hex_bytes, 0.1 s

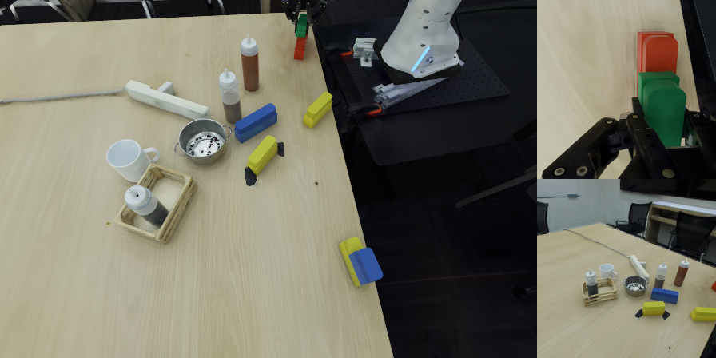R 111 551 821, 2 100 0, 98 -2 -20, 31. Camera 621, 1 89 45, 100 -1 0

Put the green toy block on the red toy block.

7FD80381E800800800FFF
